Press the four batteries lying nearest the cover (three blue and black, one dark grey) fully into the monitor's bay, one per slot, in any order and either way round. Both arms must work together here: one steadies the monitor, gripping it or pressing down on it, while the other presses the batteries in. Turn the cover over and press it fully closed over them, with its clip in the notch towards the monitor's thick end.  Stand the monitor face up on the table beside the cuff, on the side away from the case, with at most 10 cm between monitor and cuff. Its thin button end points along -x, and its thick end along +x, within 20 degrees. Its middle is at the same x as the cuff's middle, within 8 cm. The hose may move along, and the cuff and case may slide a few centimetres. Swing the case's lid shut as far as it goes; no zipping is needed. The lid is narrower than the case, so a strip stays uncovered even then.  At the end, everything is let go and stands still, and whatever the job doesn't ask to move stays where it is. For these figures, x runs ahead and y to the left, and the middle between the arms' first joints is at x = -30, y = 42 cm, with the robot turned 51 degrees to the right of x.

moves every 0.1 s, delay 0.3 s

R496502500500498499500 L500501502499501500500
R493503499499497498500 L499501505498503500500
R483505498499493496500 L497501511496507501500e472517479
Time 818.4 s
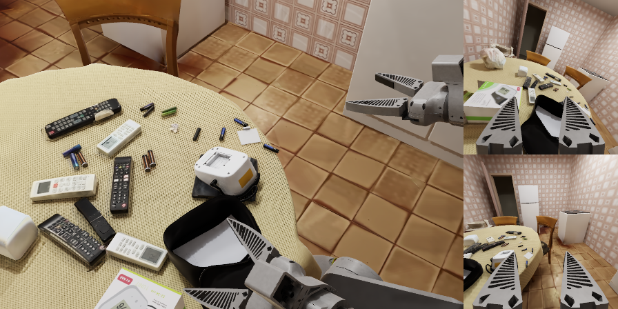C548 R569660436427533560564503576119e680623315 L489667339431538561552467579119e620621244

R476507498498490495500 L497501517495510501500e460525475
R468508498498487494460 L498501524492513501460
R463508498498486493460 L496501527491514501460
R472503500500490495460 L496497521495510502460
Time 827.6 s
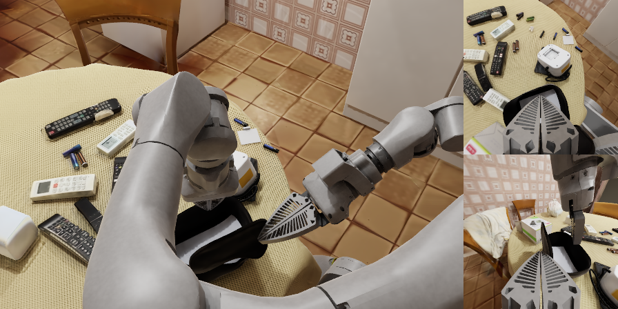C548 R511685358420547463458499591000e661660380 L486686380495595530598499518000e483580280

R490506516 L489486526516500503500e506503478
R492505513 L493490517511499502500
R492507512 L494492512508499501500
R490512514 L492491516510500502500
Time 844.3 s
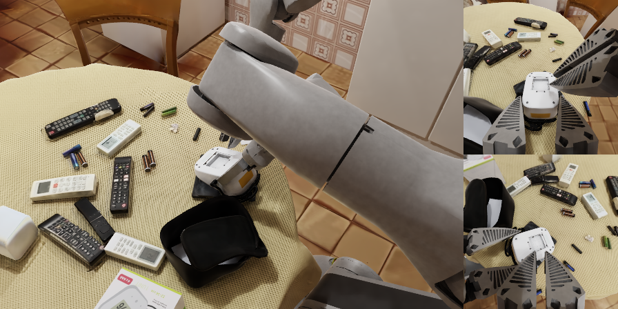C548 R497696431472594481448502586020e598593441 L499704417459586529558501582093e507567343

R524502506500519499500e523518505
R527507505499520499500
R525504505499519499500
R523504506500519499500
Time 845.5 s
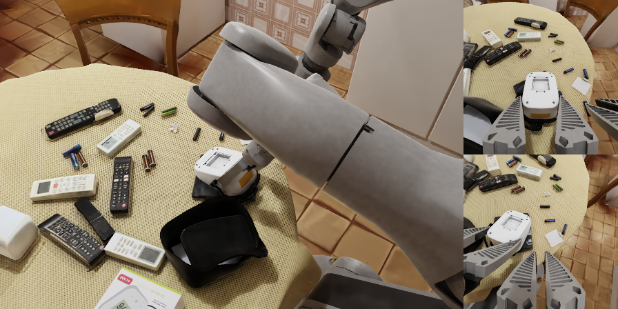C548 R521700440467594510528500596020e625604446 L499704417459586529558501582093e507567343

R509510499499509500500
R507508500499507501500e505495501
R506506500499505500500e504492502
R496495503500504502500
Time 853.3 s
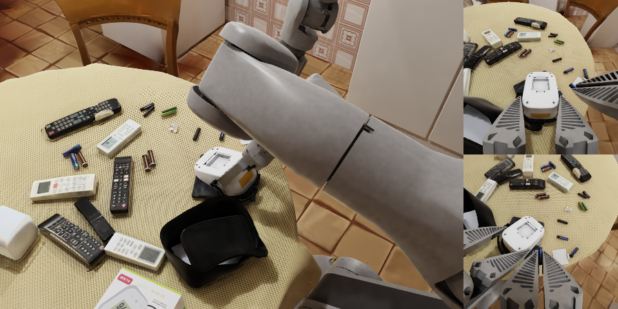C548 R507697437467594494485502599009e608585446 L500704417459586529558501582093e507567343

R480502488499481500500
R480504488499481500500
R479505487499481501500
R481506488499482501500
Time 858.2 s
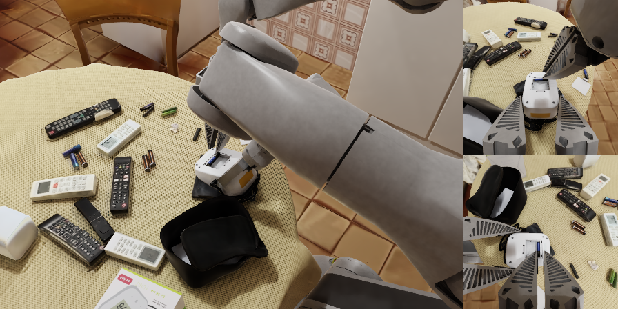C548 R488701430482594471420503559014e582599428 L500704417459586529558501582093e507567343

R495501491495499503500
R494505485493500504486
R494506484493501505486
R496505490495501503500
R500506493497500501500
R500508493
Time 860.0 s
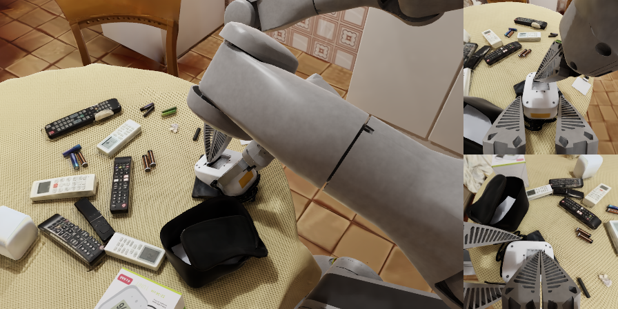C548 R485705423476589462419504559000e583605428 L499704416459586528558501582093e507567343

R502505498
R502505498
R502505498
R502505498
R501502498
R500500499
R498497497
R495494495
R495497494
R496501494
R499504495
R501506496
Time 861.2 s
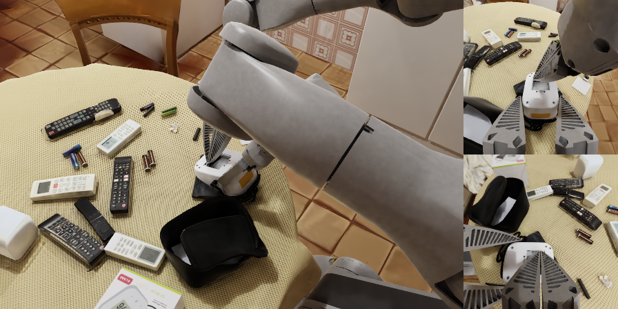C548 R485704422477589462419504559000e583605428 L500704416459586528558501582093e507567343

R502506497
R502507498
R503508498
R503507498
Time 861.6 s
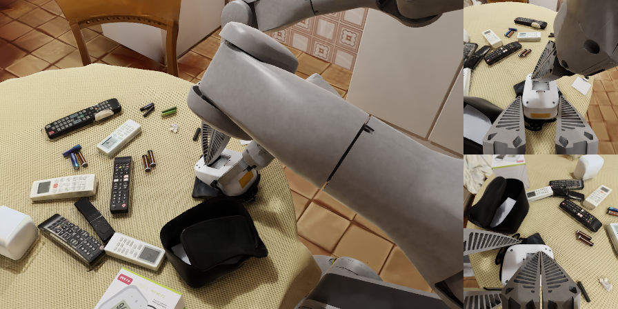C548 R484704421476589462419504558000e582605427 L500704416459586528558501582093e507567343

R503506498
R503507498
R503506498
R503506498
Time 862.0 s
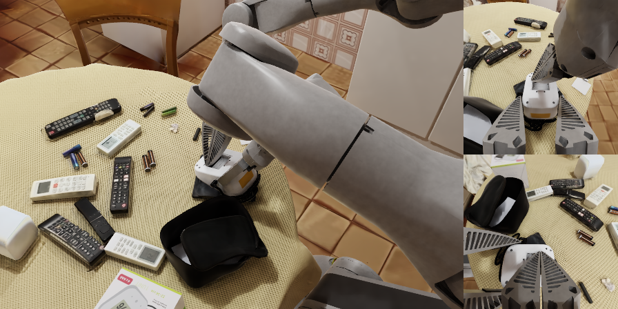C548 R484706421476589462419504559000e583606427 L500704416459587528558501582093e507567343

R503506498
R503506499
R503506499
R503506498
R503506498
R503506499
R501501500
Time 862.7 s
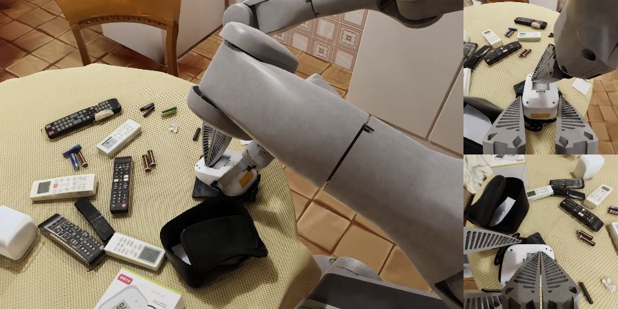C548 R484706421476589461419504559000e583606428 L500704416459587528558501582093e507567343

R500496501
R500490506500505499500
R499484511500509499500
R503485518500515499521
R507489520501519499521
R512491522501520498515
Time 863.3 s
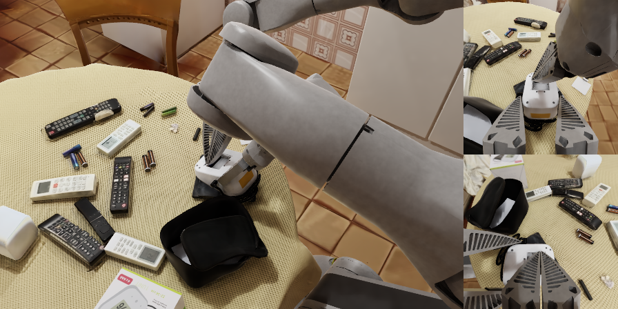C548 R485704422476589462422505562000e584603429 L500704416459587528558501582093e507567343

R512491522501520498500
R512493522501521498500
R513494521501521498500
R513496521501520498500
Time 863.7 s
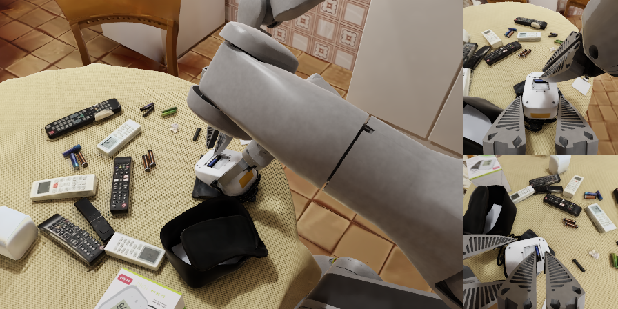C548 R487700430469590470440506580020e592596437 L500704416459587528558501582093e507567343

R513498521501520498500e517507507
R514500521501520498500e516511506
R520508519500520497500
R519507519500520497500
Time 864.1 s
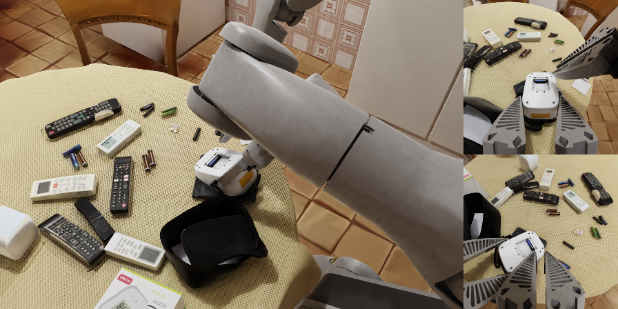C548 R491697438463591482467505594020e599593442 L500704416459587528558501582093e507567343

R517505519501520497500
R516506518501520497500
R516506518500520497500
R516511518500520497500
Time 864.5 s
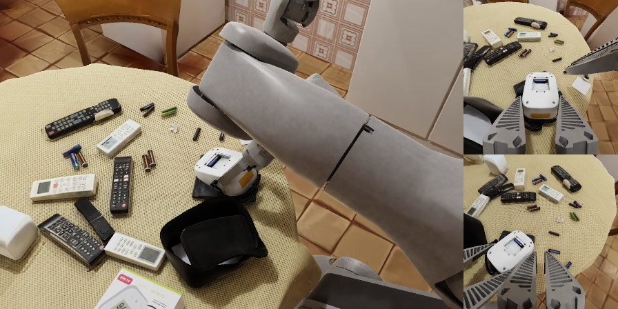C548 R496697447461592494496505600020e605597444 L500704416459587528558501582093e507567343

R515515519501520498500
R513516518501519498500e508520498
R512515515500517498500e506519497
R511517510500512498500
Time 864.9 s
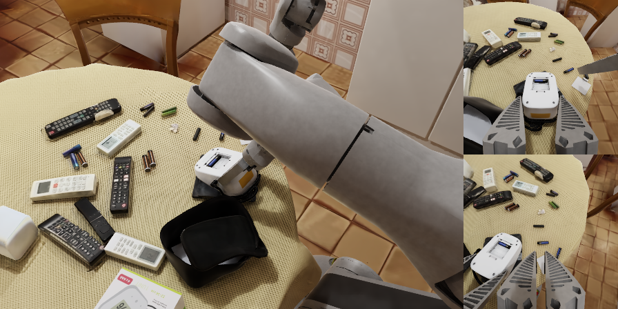C548 R502699455464593506525503597020e608600444 L500704416459587528558501582093e507567343

R508513509500510499500
R505509508500510500500
R505508508500509500500
R505506505500506499500
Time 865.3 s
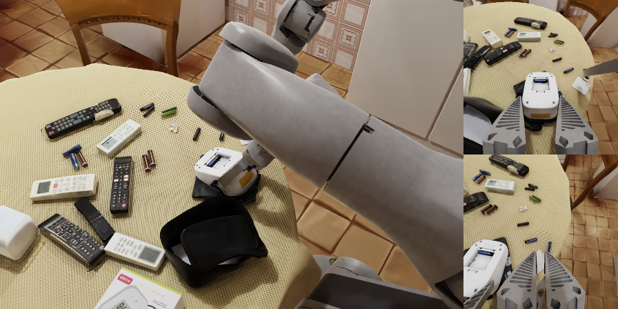C548 R506704460469594514545501589020e609606443 L500704416459587528558501582093e507567343

R504505503500505499500
R502504502500504500500
R501504501500504500500
R502504502500504500500
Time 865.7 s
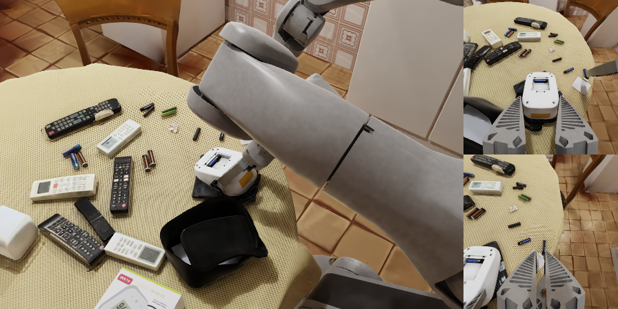C548 R508706464471594518554501584020e610608443 L500704416459587528558501582093e507567343

R502504502500504500500
R502504502499504500500
R501503500e499496501
R500502500e499495501
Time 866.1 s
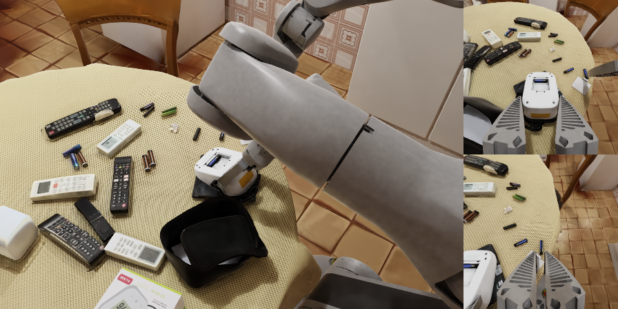C548 R509708465472594520559500581020e610608442 L500704416459587528558501582093e507567343

R496496501
R497497500
hold
hold
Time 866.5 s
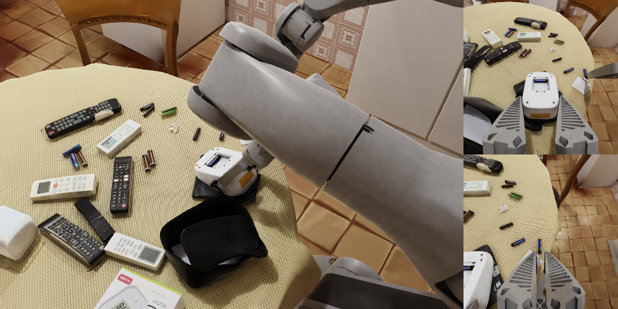C548 R510709466473594520561500579020e610608443 L500704416459587528558501582093e507567343

hold
R496502501
R494505503
R493508506
R494510506
R496511504
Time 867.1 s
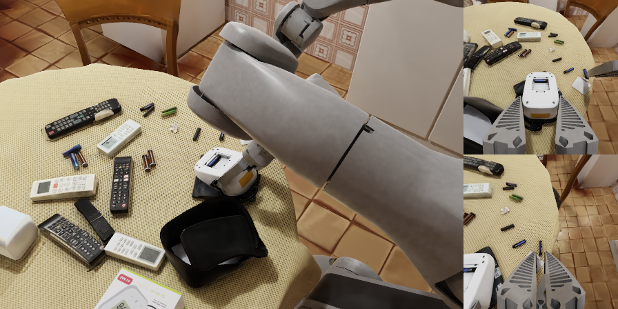C548 R508709466472594520562501579020e609608442 L500704416459587528558501582093e507567343

R499508501
R501508500
R501509500
R502510500
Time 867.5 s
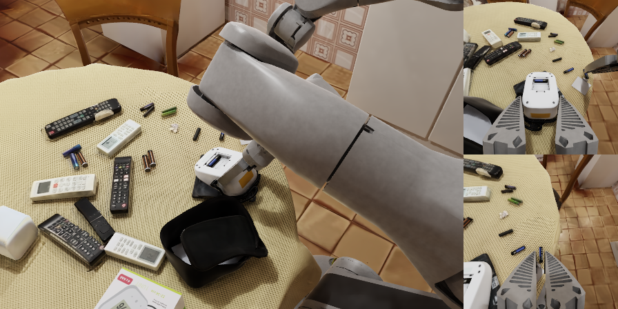C548 R505711468472594520562502579020e606609441 L500704416459587528558501582093e507567343

R502507500
R503507500
R503508500
R503508499
